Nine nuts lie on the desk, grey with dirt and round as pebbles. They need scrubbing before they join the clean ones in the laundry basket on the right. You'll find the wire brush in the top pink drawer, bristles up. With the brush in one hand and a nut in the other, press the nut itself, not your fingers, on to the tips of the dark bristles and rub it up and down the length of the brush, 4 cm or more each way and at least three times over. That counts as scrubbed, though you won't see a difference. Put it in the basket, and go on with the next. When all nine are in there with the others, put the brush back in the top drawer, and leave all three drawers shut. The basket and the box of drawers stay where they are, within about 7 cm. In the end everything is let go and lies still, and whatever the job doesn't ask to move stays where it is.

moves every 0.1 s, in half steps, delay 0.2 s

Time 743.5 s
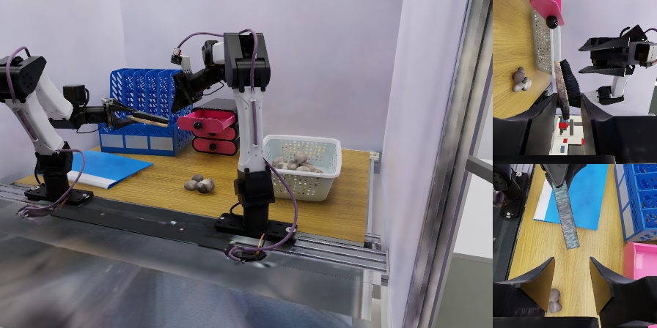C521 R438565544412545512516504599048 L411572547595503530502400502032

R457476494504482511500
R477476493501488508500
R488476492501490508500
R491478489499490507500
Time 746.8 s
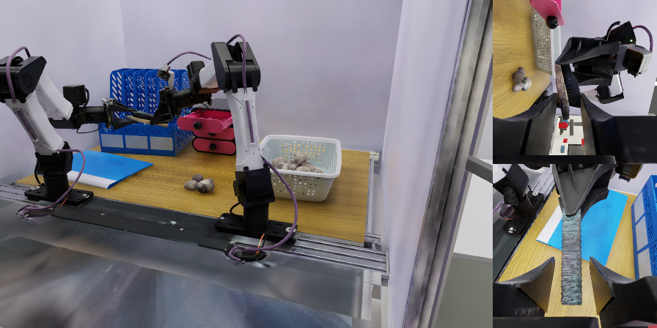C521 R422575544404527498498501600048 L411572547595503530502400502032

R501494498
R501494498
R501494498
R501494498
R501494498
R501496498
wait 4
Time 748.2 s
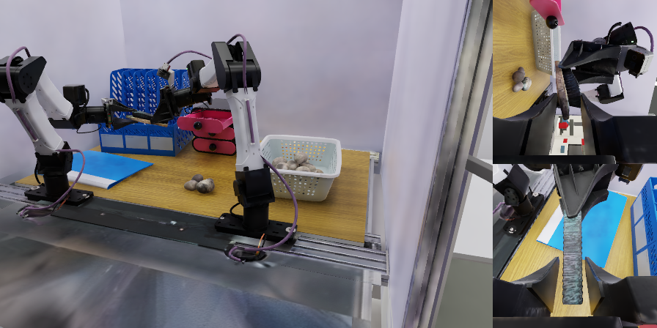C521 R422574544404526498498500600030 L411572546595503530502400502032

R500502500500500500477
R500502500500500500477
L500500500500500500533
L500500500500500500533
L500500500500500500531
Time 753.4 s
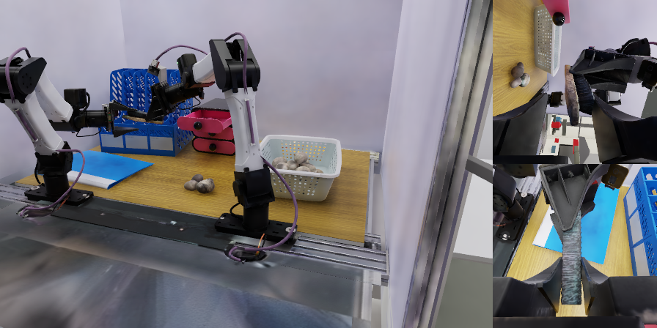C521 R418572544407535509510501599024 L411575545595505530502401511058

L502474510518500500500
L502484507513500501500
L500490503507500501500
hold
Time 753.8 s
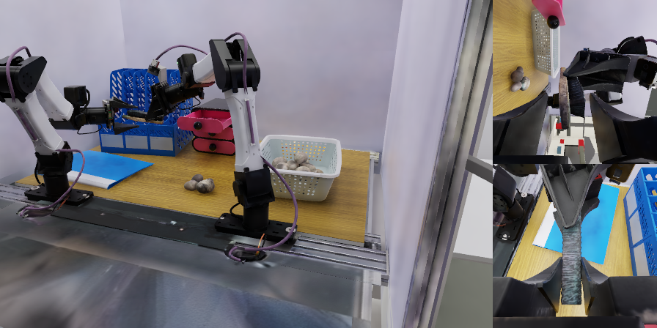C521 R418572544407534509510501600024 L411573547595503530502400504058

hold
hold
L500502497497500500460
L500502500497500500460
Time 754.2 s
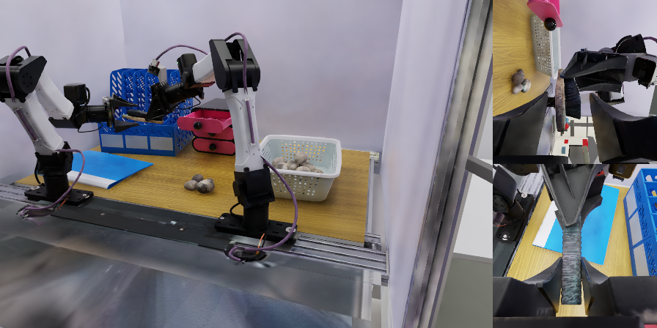C521 R418572544406534509510501600024 L411572547595502530502400501058

L500504500496500499460
R501506498 L500502500496500499468
R500506497 L501502498496500499468
R501508498 L501502498496500499468
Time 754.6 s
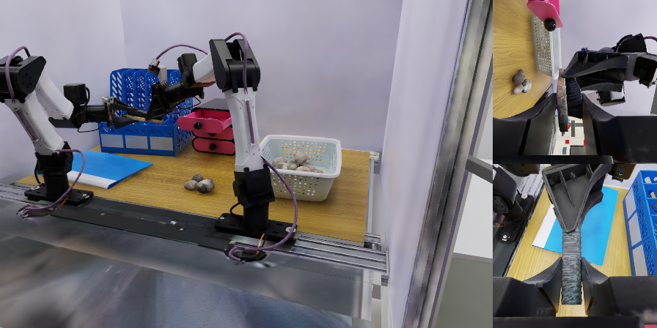C521 R418572544406534509510501600024 L411571547595502530502400500033

R501506498498500499521 L500502500
R501506498498500499521 L500502500
R501506498498500499519 L501502498
R501506498 L500504500
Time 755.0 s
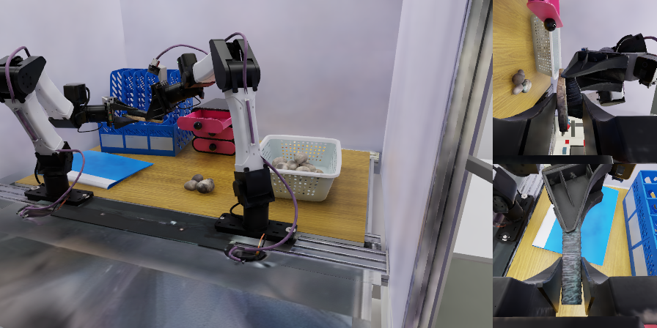C521 R418571544406534509510501600033 L411571547595502530502400501033

R500506497 L500504500
R501506498 L499504502
R501506498
R525488498491514492500
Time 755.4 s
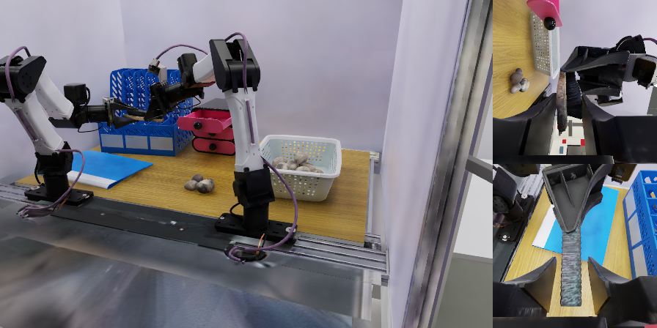C521 R418572544406534509510501600043 L412571547595502530502400503033

R548472500483530486500
R583448493486550483500
R609414484495564485500
R624434465505568488532 L500504497
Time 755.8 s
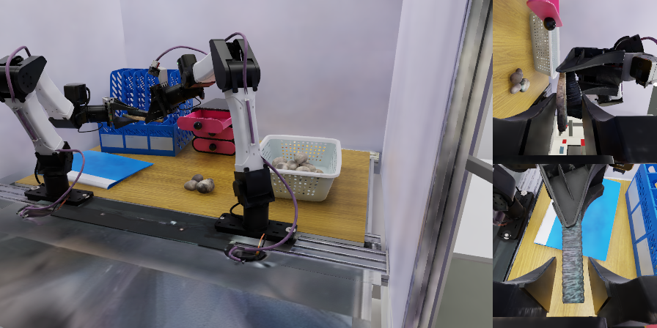C521 R420574544408538511514506599043 L412571547595502530502400502033

R626478450508568491532 L500504497
R619544437501566487523 L500504497
R612580439495564485500
R608584440495564485500
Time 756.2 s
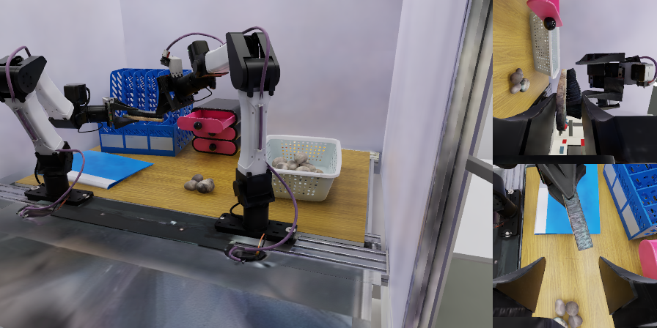C521 R434565536416543532537504593074 L412571547595502530502400502032

R609572439498564487500
R606564436502564489500
R605564435502562489500
R595560443504556490500
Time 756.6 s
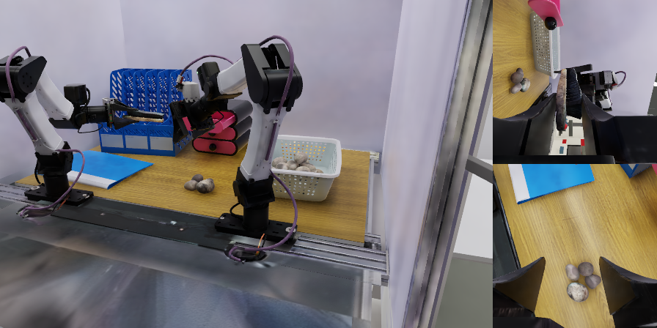C521 R453585520434557550563506577075 L412572547595503530502400503032

R587558446502550489500
R564544460502538491500
R545532470502526494500
R529518488503520497500
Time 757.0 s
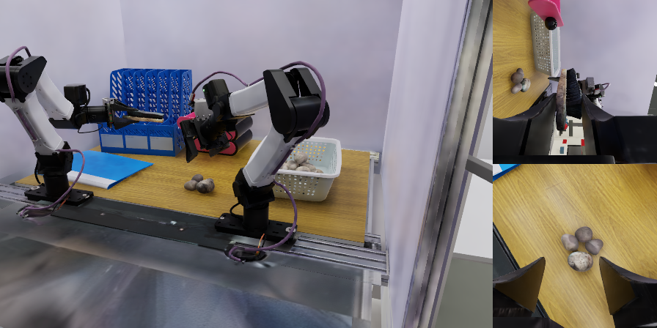C521 R465594508449559562578502562075 L412572547595503530502400502032

R521510500501516498500
R516504506501512498500
R513502506501510498500
R513502506501510498500
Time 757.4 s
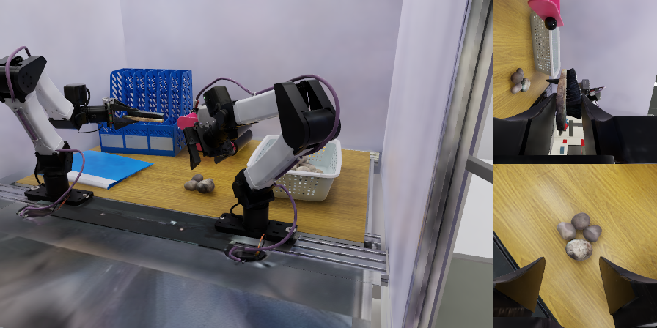C521 R468597504453560565581501558075 L412572547595502530502400502032

R512502505501508498500
R512500505501508498500
R507500504
R504500501
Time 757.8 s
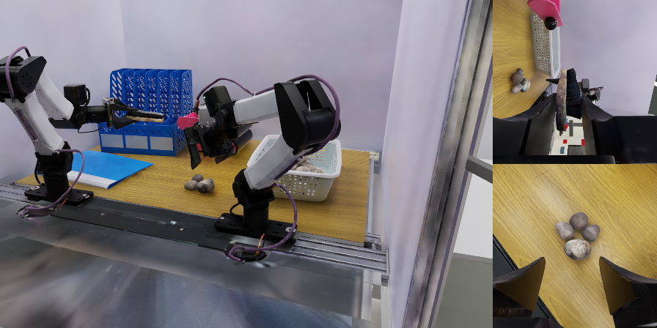C521 R469597505455560566583501556075 L412572547595502530502400502032

hold
hold
hold
hold
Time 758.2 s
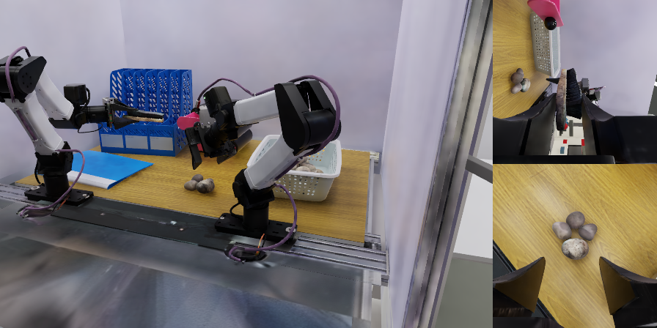C521 R470597505456560567584500554075 L412572547595502530502400502032

R491528516487502491500
R485558532473506485500
R483586538460508476500
R480590541454510473500
R480558541468508482500
R477532541479508487500
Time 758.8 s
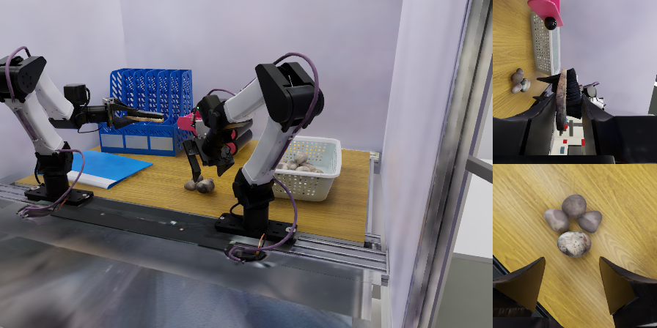C521 R470608505464574557585500553075 L412572547595502530502400502032

R484518534488506492500
R488514526490506494500
R490506521494504498500
R491500519496502499500
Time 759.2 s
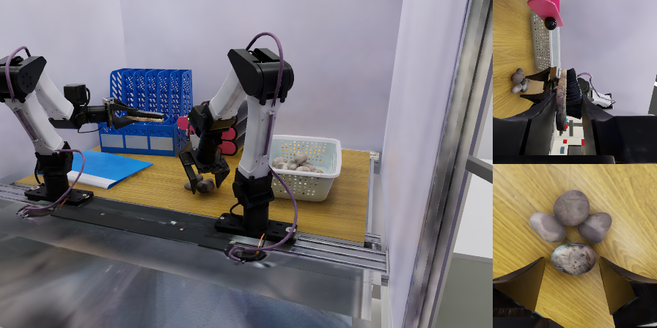C521 R468620508476587542586500550075 L412572547595502530502400502032

R494496516
R495494514
R495494512
R495494512
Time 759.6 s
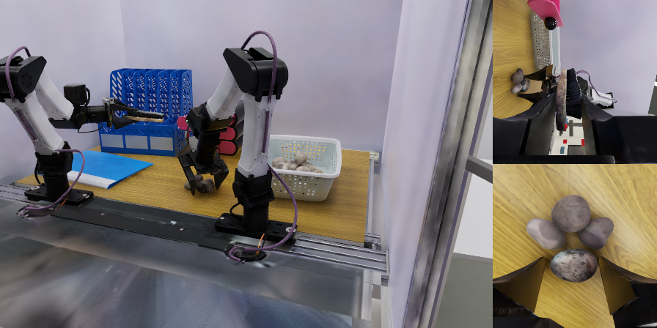C521 R467622509478589540587500549075 L412572547595502530502400502032

R495494512
R495494512
R496494510
R498496506
hold
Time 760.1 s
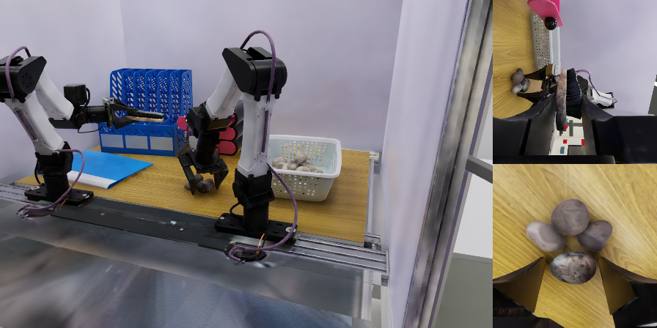C521 R467621510478589540587500549075 L412572547595502530502400502032

hold
hold
hold
hold
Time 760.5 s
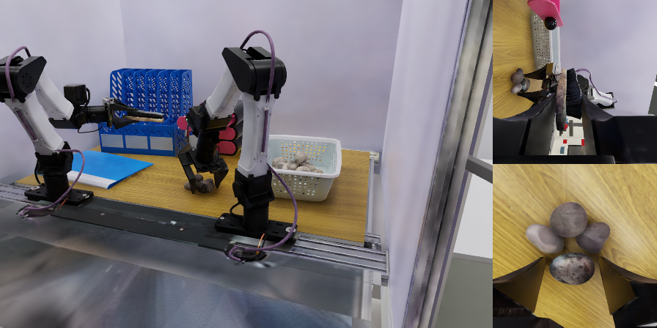C521 R467621511478589540587500549075 L412572547595502530502400502032

R500500500500500500460
R500500500500500500460
R498500499500500500460
R500500500501500498460
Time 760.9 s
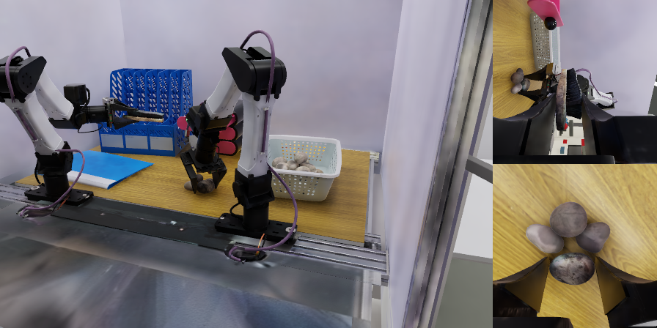C521 R467621511478589540587500549060 L412572547595502530502400502032

R500500500501500498460
R500500500501500498460
R491466492507482514490
R480430483512462529490
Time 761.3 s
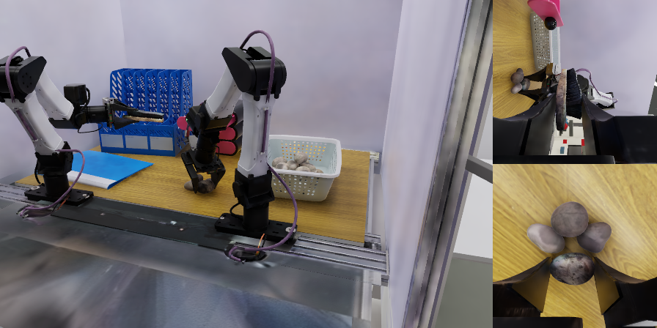C521 R467621511478589539587500549057 L412572547595502530502400502032

R472376489526448549490
R466336497538442565490
R456330514543442567490
R441334531544440565490
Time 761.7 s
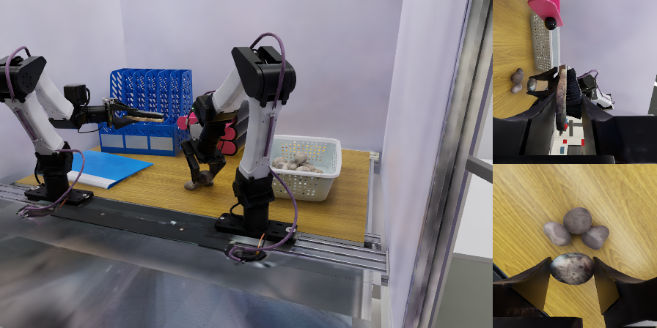C521 R465609512461581543581507559057 L412572547595502530502400502032

R426342552542442561490
R415336569547444562490
R412332580549444562490
R415328579552444562490
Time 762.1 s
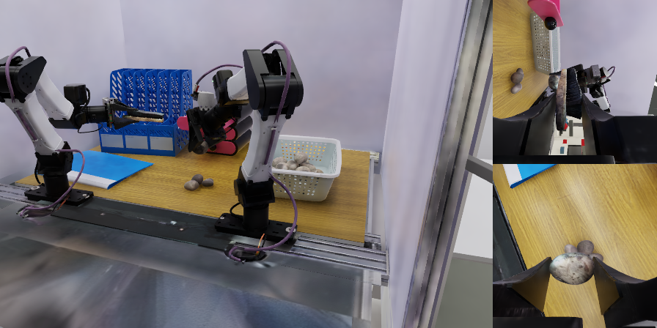C521 R460587518431557545564516575057 L412572547595502530502400502032

R420324579555448559490
R424322577556450560490
R415348569552458553490
R408374563546464548490
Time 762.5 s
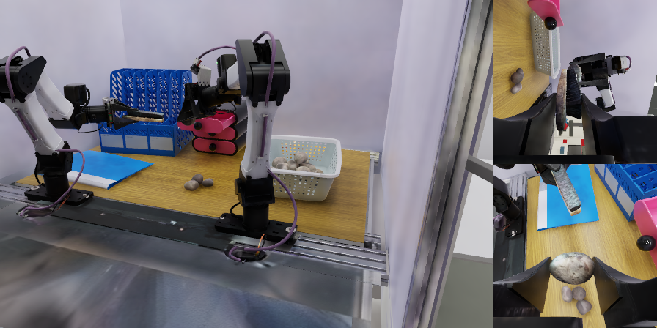C521 R449567533412528538543515589057 L412572547595502530502400502032

R398428538533474535490
R389464517526480525490
R391486497520484517490
R402492497517490514490
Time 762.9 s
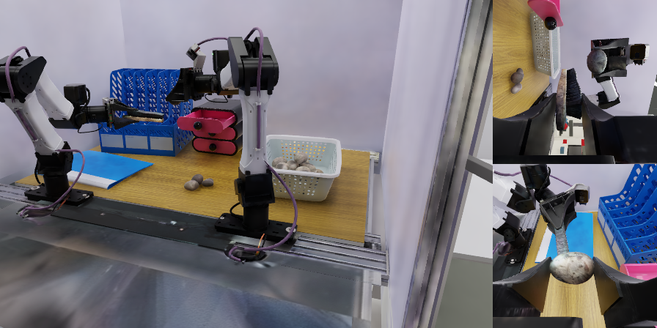C521 R437556545404505528528508596057 L412572547595502530502400502032

R431490503514496512490
R451488505512498511490
R473480506511500509490
R485474505512502508490
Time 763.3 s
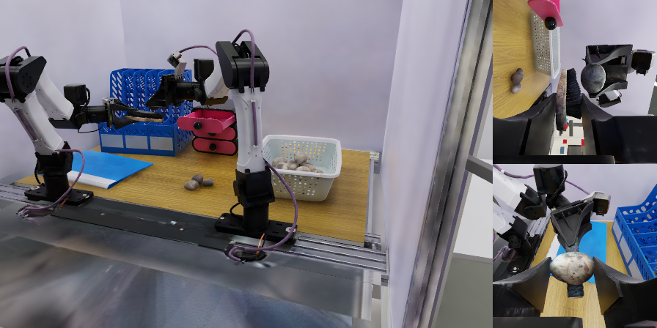C521 R423559544402501519519507598057 L412572547595502530502400502032

R490472502510502506490
R493474502510502506490
R492474501509500505490
R492476501509500505490
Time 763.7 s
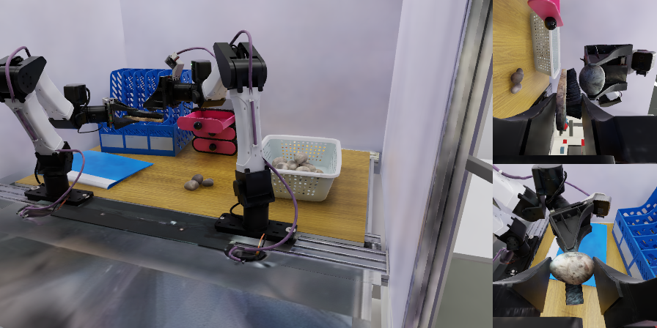C521 R420560544402500519519506598057 L412572547595502530502400502032

R493478499509500505490
R496486499505500504490
R500494500
hold
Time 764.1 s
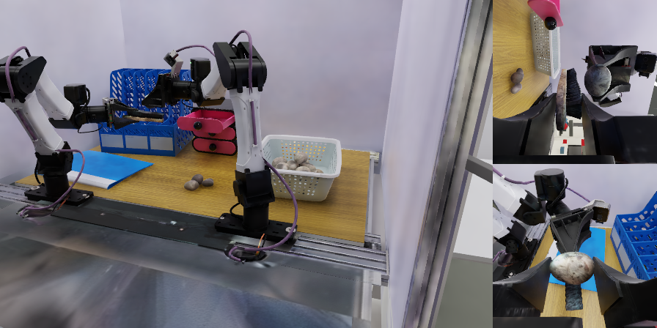C521 R419557544402497519519503598057 L412572547595502530502400502032

hold
hold
hold
R490518502497498497490
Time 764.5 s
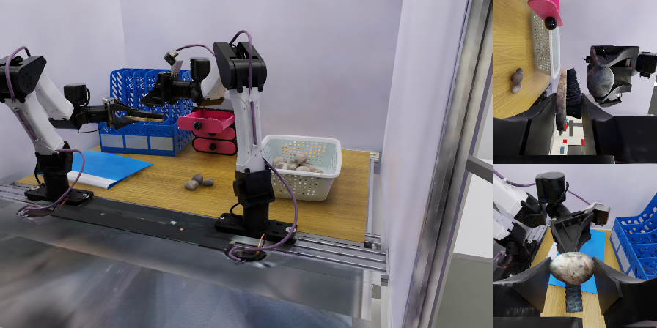C521 R419557544402496519519503598057 L412572547595502530502400502032

R479532506495496496490
R468546506491494495490
R462554504490494494490
R470550501491494495490
R479542497491496495490
R510546485488500492490 L500494500
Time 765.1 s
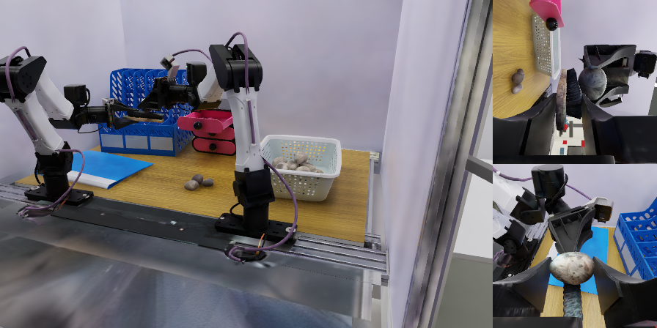C521 R416561546402498517517505598057 L412572547595503531502400503032

R541550477484506491490 L500494500
R568556474482510490490 L500494500
R589560471478514489490 L500492500
R594562481476516487490 L498490506
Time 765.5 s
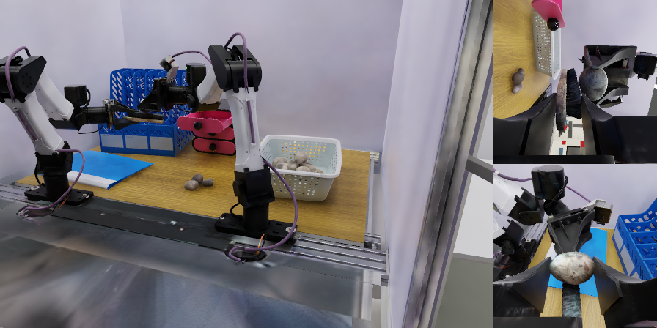C521 R416562545402496518518504598057 L412573546595503530502400504032

R590560485475516489490 L496490507
R533548492479504490490 L498492506
R483536495485494492490 L498492506
R453528496488486492490 L498494506
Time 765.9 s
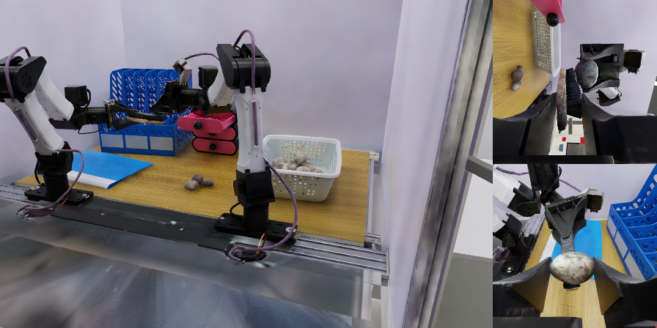C521 R427563543403498526526506596057 L412573546596503529502400503033

R445528499490486494490 L499494504
R443528492490484494490 L503496500
R445530489491484495490 L504498498
R447530491492486493490 L504498498
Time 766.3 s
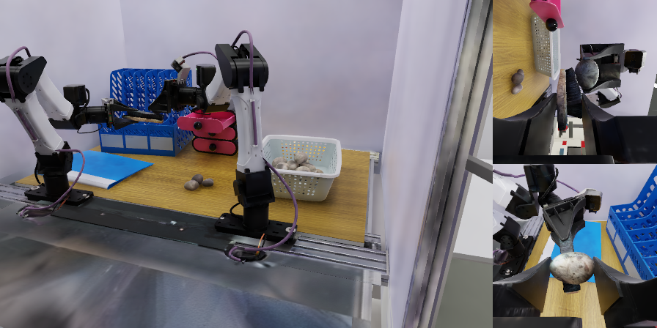C521 R423562545403498524524506597057 L411572547595503531502400502033

R447530491492486493490 L504498498
R448528489494486495490 L504498498
R450528491494486495490
R503542484488496492490
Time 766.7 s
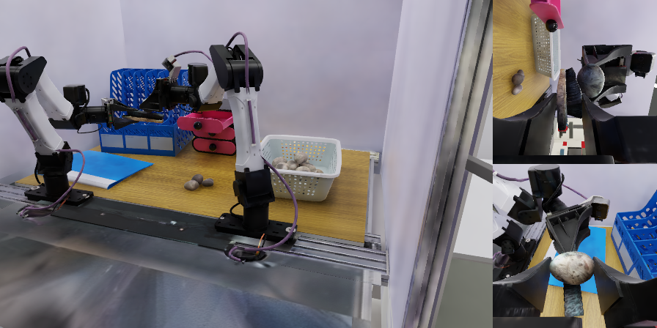C521 R417562546402497519519505598057 L411572547595502532502400502033

R554554478482506490490
R585560473479512487490
R603564470475516486490
R601564485475516486490 L493496508
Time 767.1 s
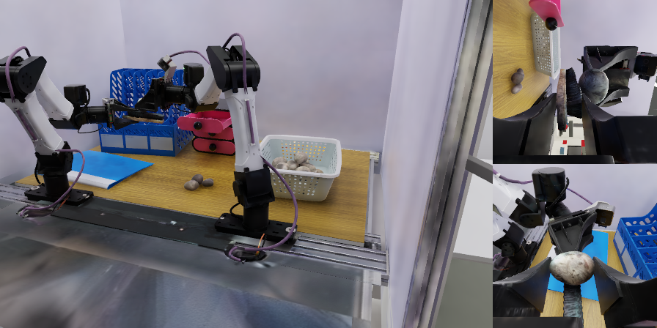C521 R415561544402495517517503598057 L412572546596503529502400502033

R590562485476516487490 L493496508
R530546489482502490490 L496498505
R480532493488492492490 L497498503
R453526496490486494490
